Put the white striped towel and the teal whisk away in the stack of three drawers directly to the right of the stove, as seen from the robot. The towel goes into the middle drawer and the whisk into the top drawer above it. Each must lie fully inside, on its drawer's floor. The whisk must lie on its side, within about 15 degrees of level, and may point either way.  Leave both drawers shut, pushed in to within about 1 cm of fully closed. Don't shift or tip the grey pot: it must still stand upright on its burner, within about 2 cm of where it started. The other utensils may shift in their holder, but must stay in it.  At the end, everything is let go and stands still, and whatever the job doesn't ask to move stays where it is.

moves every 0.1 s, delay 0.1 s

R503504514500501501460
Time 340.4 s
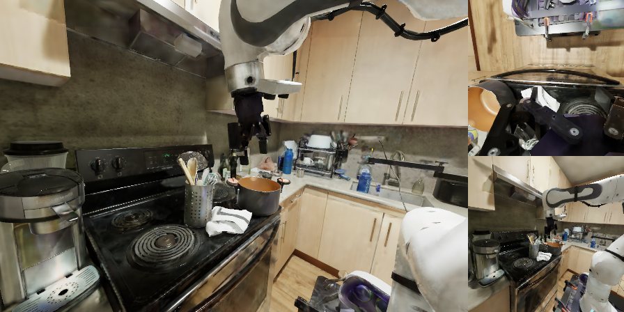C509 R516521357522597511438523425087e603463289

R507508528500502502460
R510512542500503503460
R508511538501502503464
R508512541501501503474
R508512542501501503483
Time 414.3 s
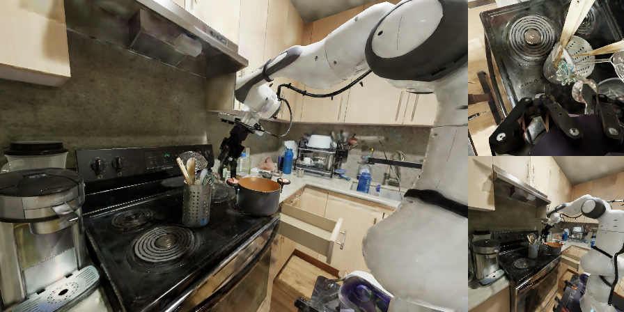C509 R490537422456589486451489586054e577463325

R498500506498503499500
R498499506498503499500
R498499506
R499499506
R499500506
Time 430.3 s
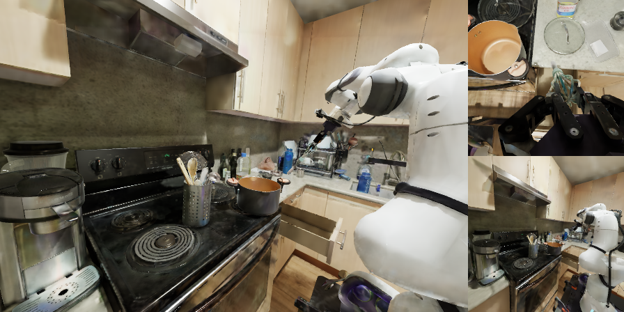C509 R611521481457585530558501581026e601474347

R509545521501504500490
R507548518501503500490
R506547515501502500490
R504549512
R502551509
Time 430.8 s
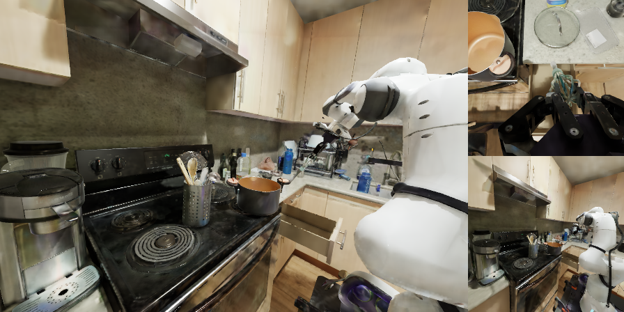C509 R615537486458585531563502577026e602477351

R501552507502500499490
R499553505
R497553504
R496553503
R496540503
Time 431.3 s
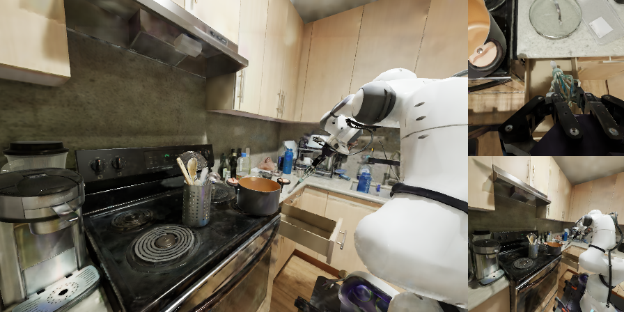C509 R616555486459585532565502576026e602478353

R495540504502498500490
R495542504502498500490
R494548505502498499490
R493553506502497499490
R491555508502497499490
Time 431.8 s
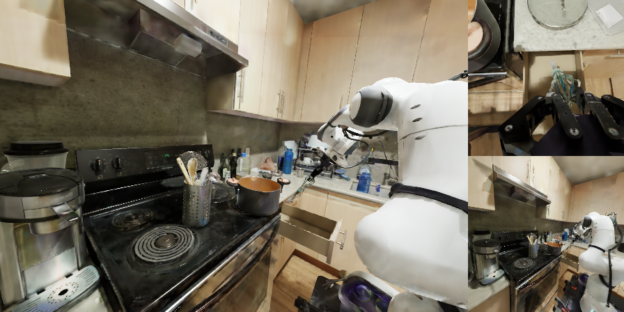C509 R616570485459586532565503576026e602480355

R491552509503498500490
R490551511503498500490
R490551512503498499490
R490546512502498499490
R490547513502498499490
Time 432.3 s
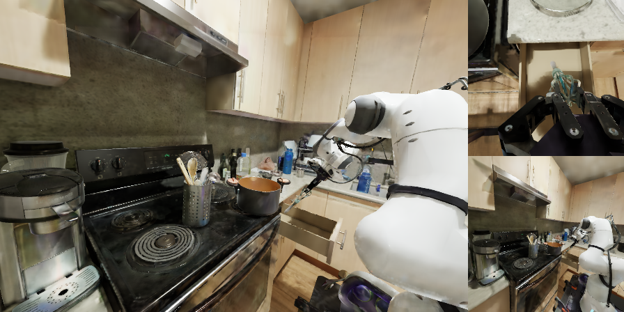C509 R614590486459586532565502576026e603486361

R489548514502497500490
R490543514503497500490
R495544511503498500490e501525520
R500544509503498500490e502525519
R507543505503498499490
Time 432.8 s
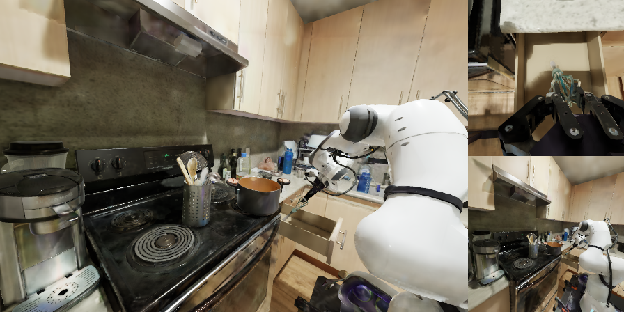C509 R612604486459585532565503576026e604491366

R512542501502498499490
R513544499502497499490
R512545498502497499490
R510546500502498499490
R506546502502498499490
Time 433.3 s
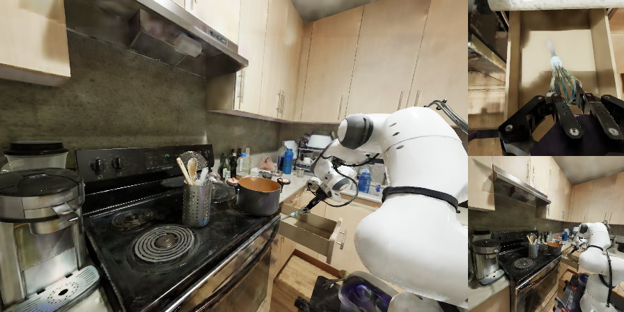C509 R617618482459586532565503576026e606497369

R502546505502498500490
R499546507503497500490
R499544509503497500490
R499540510503498500490
R499535511503498500490
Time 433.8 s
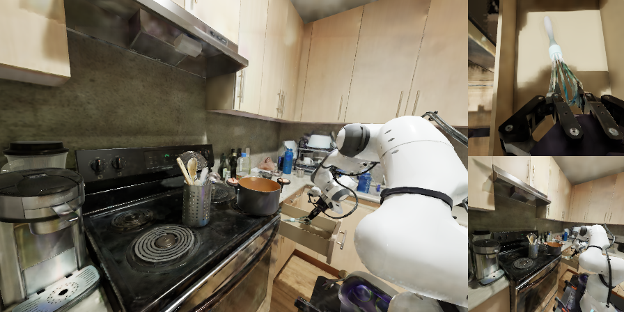C509 R619631480460586531564503576025e608503373

R498525512503498500490
R498521512504498500490
R498519512504498500490
R498519511503498501490
R499519510503499501490
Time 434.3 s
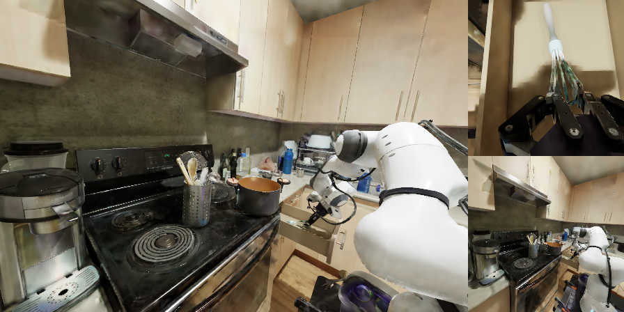C509 R619638480460586531564502577025e609508375

R499519509503499501490
R498519509503498500490
R498519509503498500490
R498515510503498500529
R497513510503498500529
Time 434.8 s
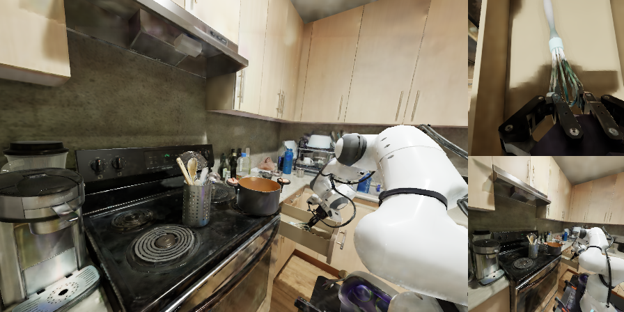C509 R619641480459586531564503577025e610511376

R497510510503499500529
R497508510503499500521
R497507510503498500512
R497507509503498501500
R498507508
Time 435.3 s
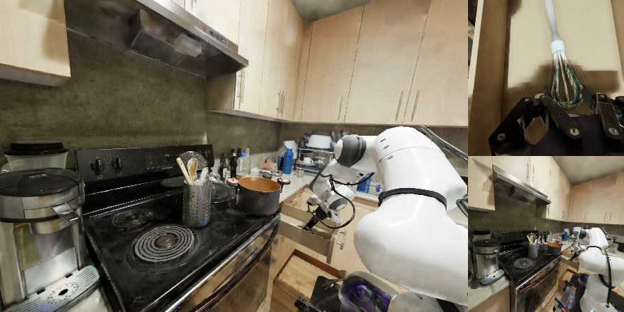C509 R619643481460586531564502577054e610512376

R499506505
R500504503
R500501502
hold
R499498500
